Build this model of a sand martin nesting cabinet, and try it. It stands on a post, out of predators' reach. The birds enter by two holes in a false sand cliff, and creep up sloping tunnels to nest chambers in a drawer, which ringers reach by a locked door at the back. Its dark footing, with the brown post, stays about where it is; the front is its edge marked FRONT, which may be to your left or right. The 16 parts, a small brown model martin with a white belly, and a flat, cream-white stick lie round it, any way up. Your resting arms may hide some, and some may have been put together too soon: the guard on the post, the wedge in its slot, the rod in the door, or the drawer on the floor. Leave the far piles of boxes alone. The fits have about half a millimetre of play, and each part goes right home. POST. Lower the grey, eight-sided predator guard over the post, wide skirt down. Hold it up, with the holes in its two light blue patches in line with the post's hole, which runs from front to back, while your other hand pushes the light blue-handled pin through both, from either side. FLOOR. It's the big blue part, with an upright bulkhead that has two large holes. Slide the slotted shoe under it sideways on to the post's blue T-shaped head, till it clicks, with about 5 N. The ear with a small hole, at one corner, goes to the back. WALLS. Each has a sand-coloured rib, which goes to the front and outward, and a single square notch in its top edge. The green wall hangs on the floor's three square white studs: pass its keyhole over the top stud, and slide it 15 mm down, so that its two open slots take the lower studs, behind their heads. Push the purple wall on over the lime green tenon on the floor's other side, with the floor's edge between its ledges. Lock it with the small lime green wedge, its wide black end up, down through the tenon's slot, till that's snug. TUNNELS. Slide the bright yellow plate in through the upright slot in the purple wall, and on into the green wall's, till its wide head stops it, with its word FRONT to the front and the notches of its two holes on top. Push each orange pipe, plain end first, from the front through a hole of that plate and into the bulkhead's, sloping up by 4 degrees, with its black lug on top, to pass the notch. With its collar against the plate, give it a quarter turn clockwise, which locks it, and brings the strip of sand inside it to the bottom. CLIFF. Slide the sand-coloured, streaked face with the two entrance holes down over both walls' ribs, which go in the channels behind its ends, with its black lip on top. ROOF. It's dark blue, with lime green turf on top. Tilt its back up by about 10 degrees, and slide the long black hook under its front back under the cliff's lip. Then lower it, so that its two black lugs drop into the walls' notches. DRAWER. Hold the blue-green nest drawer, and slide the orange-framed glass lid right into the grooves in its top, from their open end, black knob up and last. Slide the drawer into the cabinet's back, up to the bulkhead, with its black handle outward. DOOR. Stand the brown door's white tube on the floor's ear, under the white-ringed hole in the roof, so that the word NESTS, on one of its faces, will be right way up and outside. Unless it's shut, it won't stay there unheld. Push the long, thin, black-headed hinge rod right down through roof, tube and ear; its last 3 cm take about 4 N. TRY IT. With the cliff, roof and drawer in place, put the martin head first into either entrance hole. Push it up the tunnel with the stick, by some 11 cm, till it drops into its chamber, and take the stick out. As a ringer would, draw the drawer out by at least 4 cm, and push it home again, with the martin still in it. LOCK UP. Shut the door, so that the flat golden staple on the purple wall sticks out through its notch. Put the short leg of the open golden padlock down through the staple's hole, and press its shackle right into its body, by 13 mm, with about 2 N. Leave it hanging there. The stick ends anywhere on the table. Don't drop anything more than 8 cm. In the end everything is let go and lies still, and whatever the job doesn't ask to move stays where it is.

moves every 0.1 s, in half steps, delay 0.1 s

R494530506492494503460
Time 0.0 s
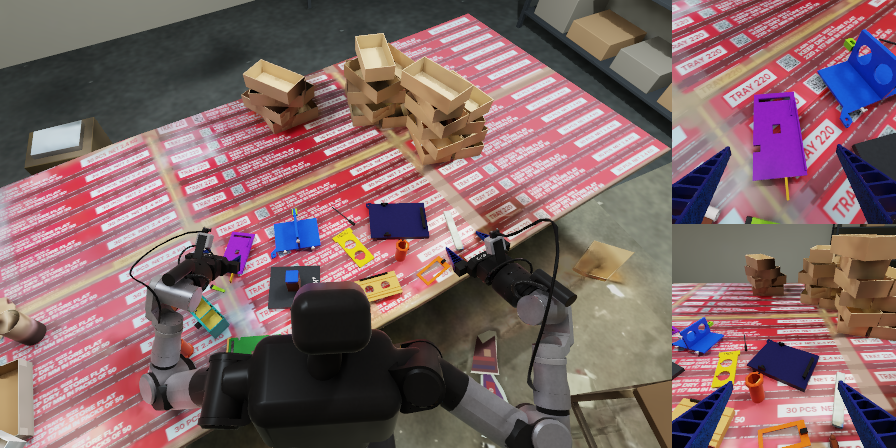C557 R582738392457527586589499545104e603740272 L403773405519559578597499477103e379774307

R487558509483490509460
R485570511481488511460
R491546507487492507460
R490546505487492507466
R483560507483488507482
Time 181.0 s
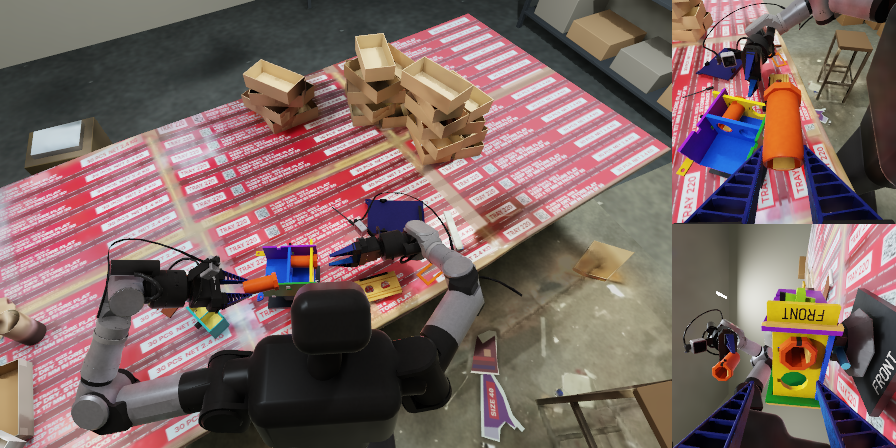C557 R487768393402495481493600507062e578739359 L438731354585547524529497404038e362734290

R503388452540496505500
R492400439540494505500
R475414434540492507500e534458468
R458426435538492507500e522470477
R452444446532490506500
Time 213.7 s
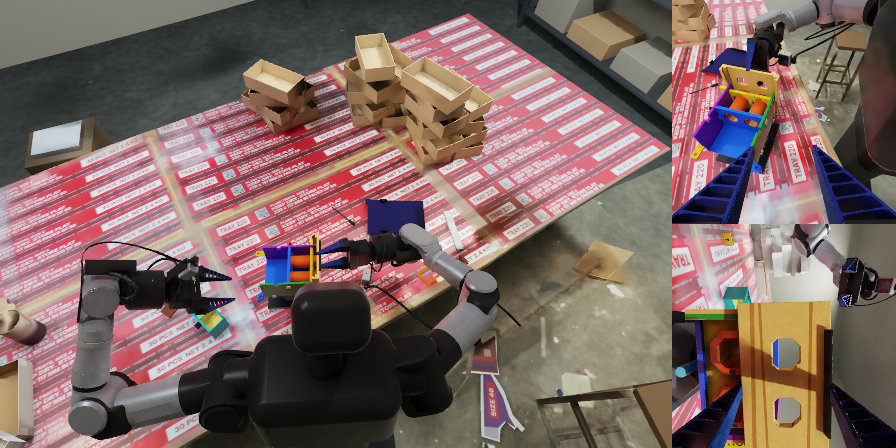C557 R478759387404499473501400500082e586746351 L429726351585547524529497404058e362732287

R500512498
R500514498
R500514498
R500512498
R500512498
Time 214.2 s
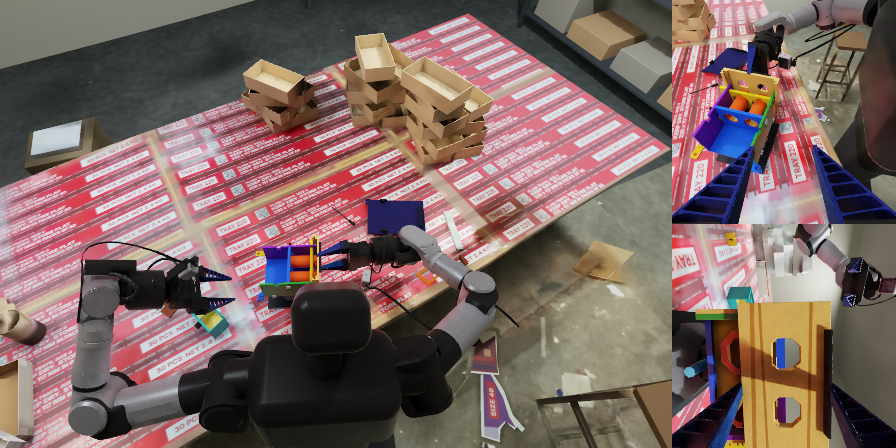C557 R478762388404499473501400500082e586747351 L429726351585547524529497404058e362732287

R500514498
R500514498
R500510498
R500512498
R500514498
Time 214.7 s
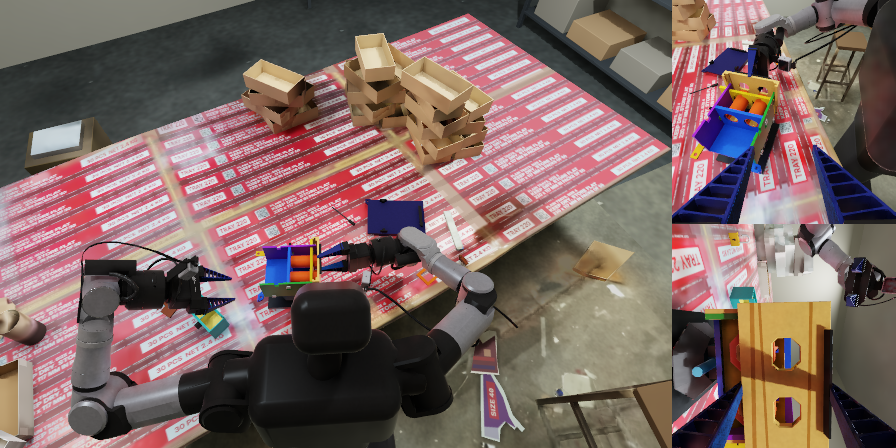C557 R478764388404499473501400500082e585748351 L429726351585547524529497404058e362732287

R500514498
R500510498
R500512498
R500514498
R500514498
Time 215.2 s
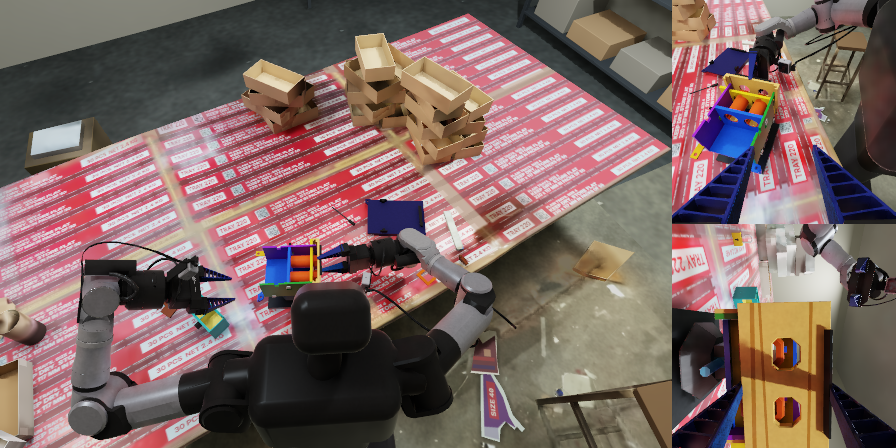C557 R478767388404499473501400500082e585750351 L429726351585547524529497404058e362732287

R500510498
R500512498
R500514498
R500516498
R500512498
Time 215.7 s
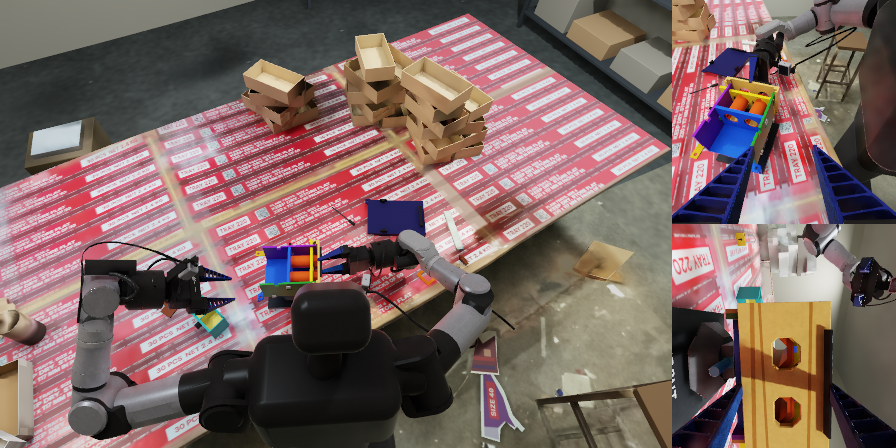C557 R478769388404499473501400500082e584751351 L429726351585547524529497404058e362732287

R500510498
R500512498
R500514498
R500514498
R500510498
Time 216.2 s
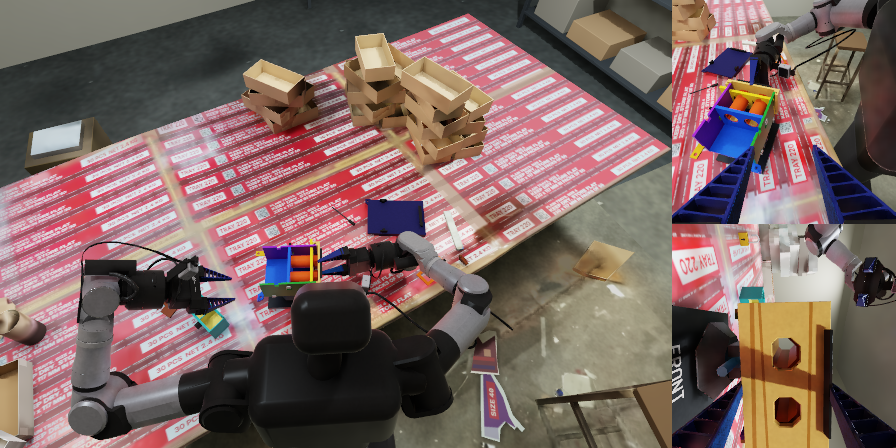C557 R478772388404499473501400500082e583752351 L429726351585547524529497404058e362732287

R500506498
R500504498
R500504498
R500506498
R500504498
R500504498
R498504498
R498504498500500500515
R500504498500500500515
R500504498500500500513
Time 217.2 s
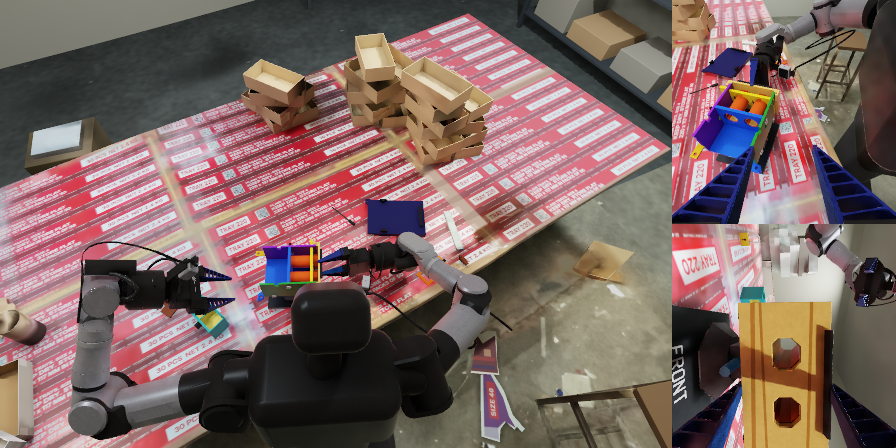C557 R478772387404499473501400500088e583753351 L429726351585547524529497404058e362732287

hold
hold
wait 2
R518498505
R533498510
R554504524502504494460
